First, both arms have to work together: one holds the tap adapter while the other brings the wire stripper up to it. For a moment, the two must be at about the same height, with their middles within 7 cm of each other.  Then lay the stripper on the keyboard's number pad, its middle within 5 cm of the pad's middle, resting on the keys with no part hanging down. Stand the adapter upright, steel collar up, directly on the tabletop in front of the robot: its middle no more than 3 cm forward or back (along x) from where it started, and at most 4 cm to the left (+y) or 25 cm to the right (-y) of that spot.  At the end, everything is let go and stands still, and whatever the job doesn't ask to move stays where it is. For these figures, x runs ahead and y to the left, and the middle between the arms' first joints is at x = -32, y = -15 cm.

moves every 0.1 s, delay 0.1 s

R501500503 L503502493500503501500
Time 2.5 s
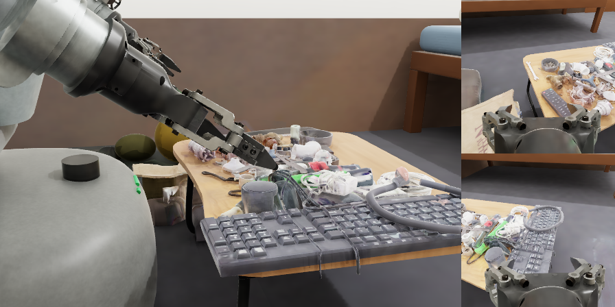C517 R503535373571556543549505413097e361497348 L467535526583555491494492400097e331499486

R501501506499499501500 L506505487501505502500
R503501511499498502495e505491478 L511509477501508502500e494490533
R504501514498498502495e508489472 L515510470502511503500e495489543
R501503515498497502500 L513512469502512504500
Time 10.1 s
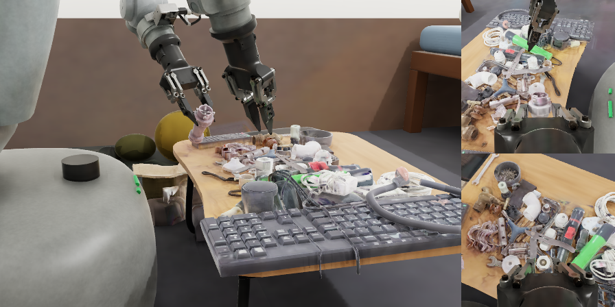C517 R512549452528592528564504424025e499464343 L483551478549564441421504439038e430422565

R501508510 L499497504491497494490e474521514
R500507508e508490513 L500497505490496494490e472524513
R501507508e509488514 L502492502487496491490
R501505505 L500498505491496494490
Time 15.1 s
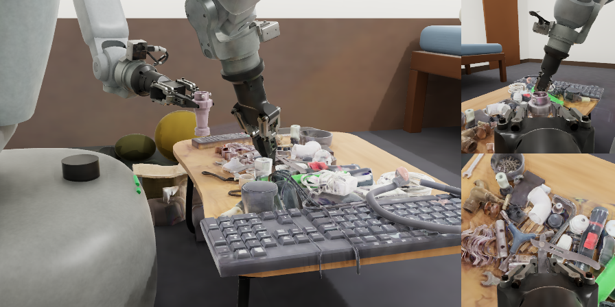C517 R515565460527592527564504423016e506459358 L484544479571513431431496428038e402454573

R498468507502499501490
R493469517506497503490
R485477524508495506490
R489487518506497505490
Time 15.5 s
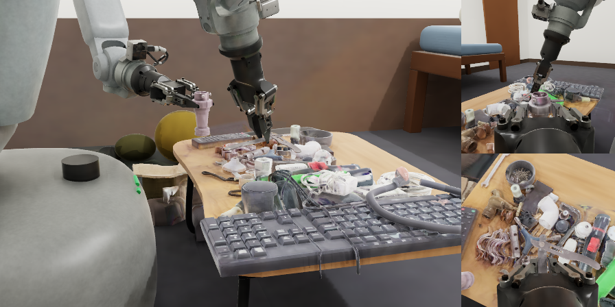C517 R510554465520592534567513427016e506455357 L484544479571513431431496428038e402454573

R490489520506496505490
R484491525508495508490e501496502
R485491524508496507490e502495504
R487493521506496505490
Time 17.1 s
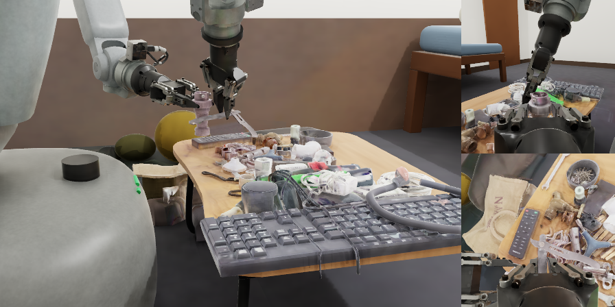C517 R493549485500587550570536438016e508451365 L484544479571513431431496428038e402454573

R498498505
R500499503
R500498503
R500498503
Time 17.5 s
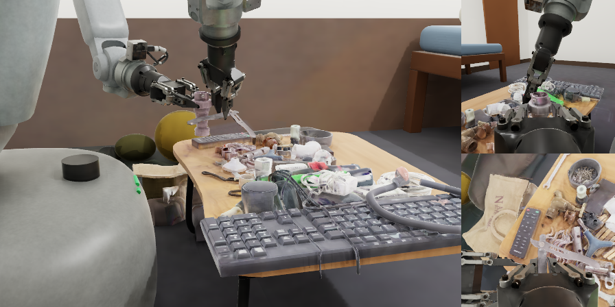C517 R492549485500587550570536438016e508451366 L484544479571514431431496428038e402454573

R500498503
R500498503
R500499503
R499499502
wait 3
R502499493499499498490
R505499487498499497490
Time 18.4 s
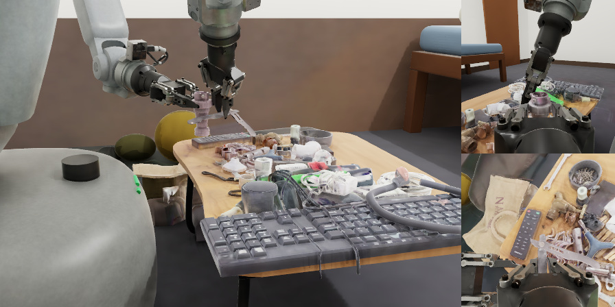C517 R493548486501586550571535438016e508450365 L484544479571514431431496428038e402454573

R510499474495499494490
R517500464493499492490
R515500467494499493490
R512501466495500494490 Le492503500
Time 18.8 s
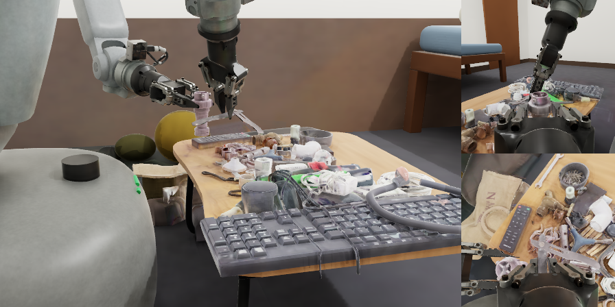C517 R496548476507589545575525438016e507446360 L484544479571514431431496428038e401454573

R510501462495500495490 Le491503500
R510501463496500496490 L499501502
R508502462497500496490 L499502501
R505502460497501497490e488489470 L500502500
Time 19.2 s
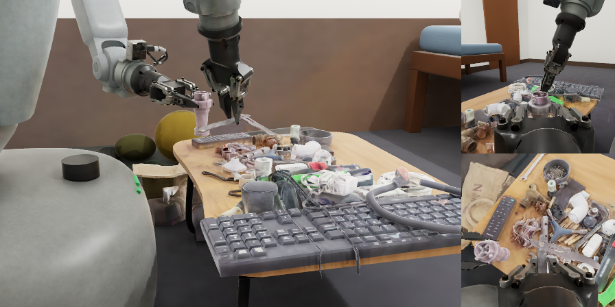C517 R499547463512590541577517438016e504443352 L484544479571514431431496428038e400455573

R503502463497501498490e489488474
R504502464 L499503500
R503503461498500498490 L499504500
R503503463 L499505500e493506499
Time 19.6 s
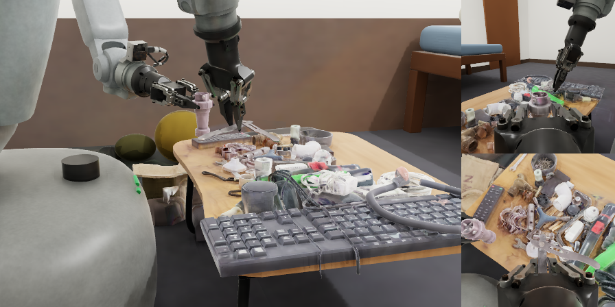C517 R499548449515591539578514438016e499439341 L485545479571513431431496428038e401456573

R503502464498501499490 L499506499e492508499
R504502461498501498490e480490471 L500508501
R503502464e481488475 L499507501
R502503463498501499490 L499507501
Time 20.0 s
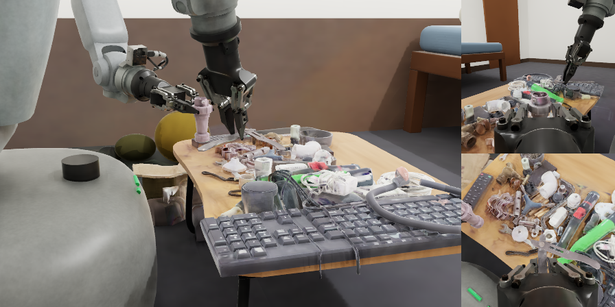C517 R499548437516591538578511439016e492437330 L484547479571513431431496428038e400458573

R503503460497501498490 L499509500
R502502464498502498490 L499509500
R501502465499502499490 L500508500
R501502461498501499490e469493472 L500507500
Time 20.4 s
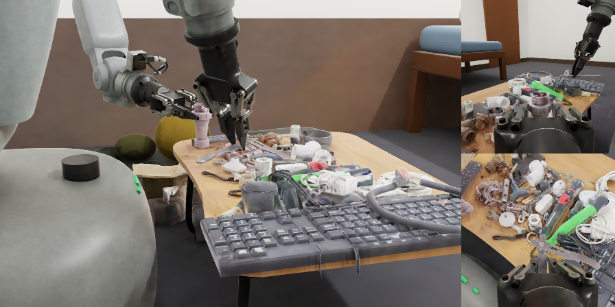C517 R500548425519591536579508439016e484435321 L484550479571514431431496428038e401460572

R502502463e472491477 L499506500
R501505463498501499490 L499506501
R501507461 L500507501
R501507466498502499490 L500506500
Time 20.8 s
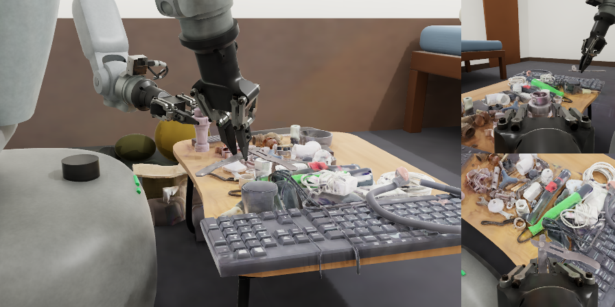C517 R500549412520592535579505440016e473434311 L484553479571513431431496428038e401462572

R503511468e473503484 L499505500
R502517467e473503485 L499504500
R502517470 L499503501
R502520474 L500503501
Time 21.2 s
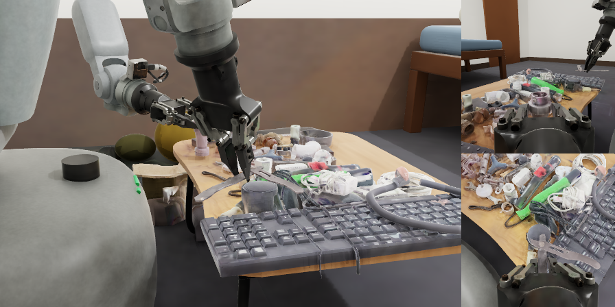C517 R501554400521592534579504439016e461436304 L484555479571513431431496428038e400464571

R504522477 L500503501
R503522481e502497501 L499503500
R501519488e511492506 L499503500
R501513493 L499502501
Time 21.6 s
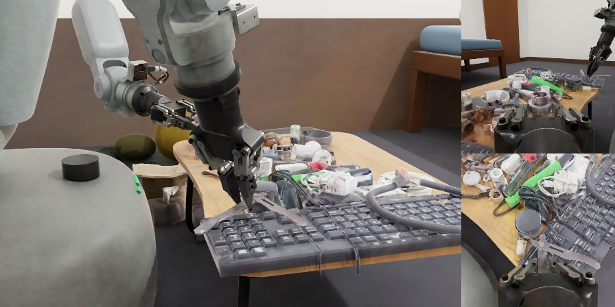C517 R501561395521592534579505438016e459437303 L484556478571513431431496428038e400465571

R501509494 L500502501
R502505495
R502503495e504495503 Le492502499
R502503496499501499517e506493504 L499500501500500500529e490503499
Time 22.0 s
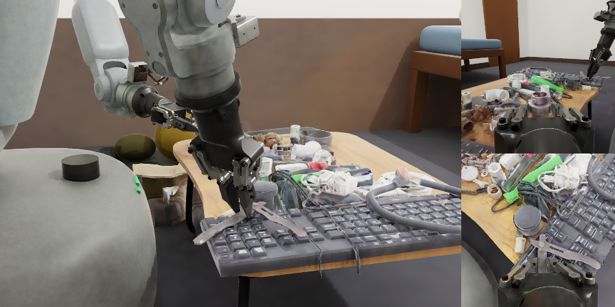C517 R501563394521592534579505438016e462435305 L484556478571513431431496428038e400466571

R502503495499500499517 L499502502501500500529
R501503496499500500515 L499502502501500500523
R500502497499501500505e504496503 L500501501500500500506
R501493498 L497492503501500502500
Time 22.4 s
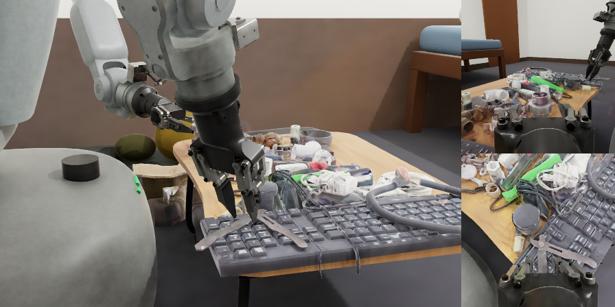C517 R501563393521592533578504438031e462434305 L484556479571513431431496428066e397464571

R501484499 L495483505503500504500
R505467503501500500511 L490465508506500506509
R507454506501500500511e475491490 L488452508507501508509
R510457507501501499514e484487495 L490456506505501506510
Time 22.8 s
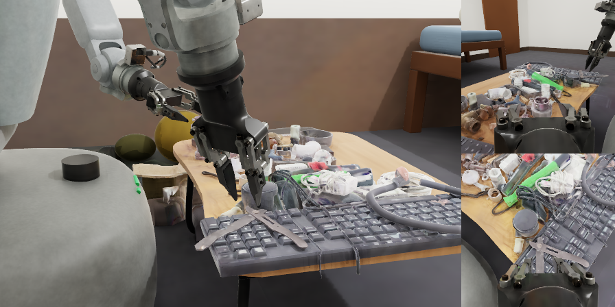C517 R504551394521592533578504438040e457433302 L480547484569527433431496427073e389453572

R506470505500500500509 L493465501503501503505
R502486502500500500505 L496483499
R502495501 L500492498
Re501495501 L500499498
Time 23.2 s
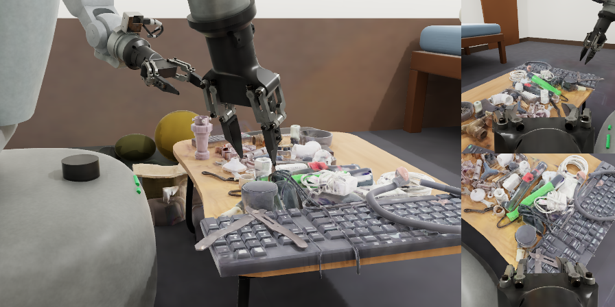C517 R505543396521592533578504438048e454430301 L478538485568531434431496427077e380442572

hold
hold
hold
hold
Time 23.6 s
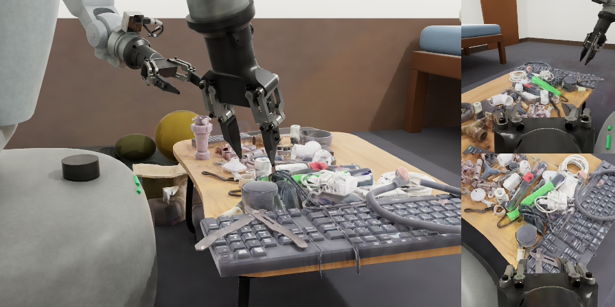C517 R505543395521592533578504438048e454430302 L478538484568530433431496428077e380442572

hold
hold
hold
hold
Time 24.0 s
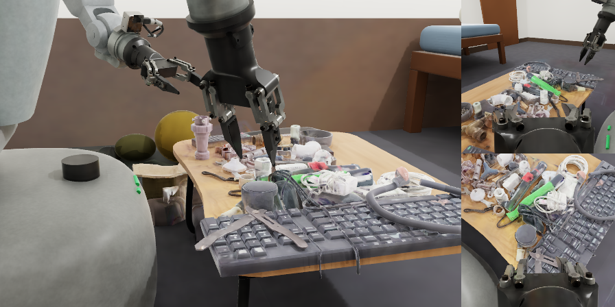C517 R505543395522592533578504438048e454429302 L478538484568530433431496428077e380442572

hold
hold
hold
hold
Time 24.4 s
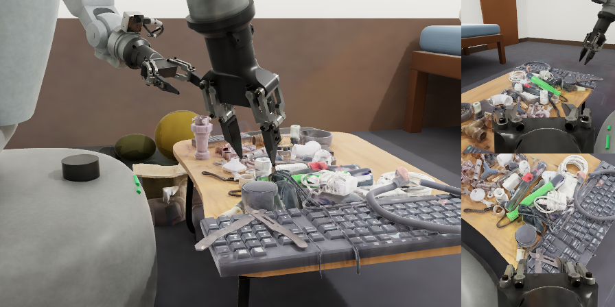C517 R505543395522592533578504438048e454429302 L478538484568530433431496428077e380442572

hold
hold
hold
hold
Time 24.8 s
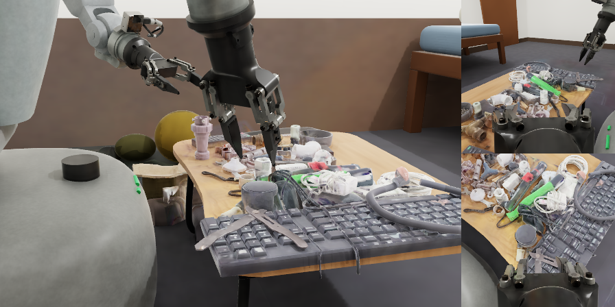C517 R505543395522592533578504438048e454429302 L478538484568530433431496428077e380442572

hold
hold
hold
hold
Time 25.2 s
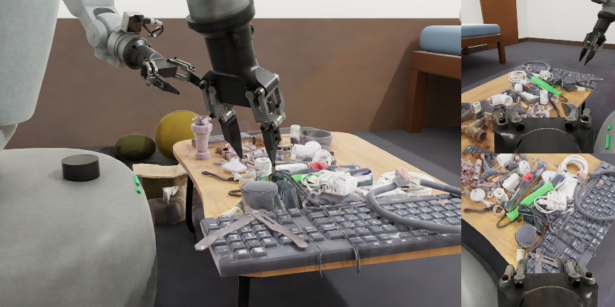C517 R505543395522592533578504438048e454429302 L478538484568530433431496428077e380442572

done
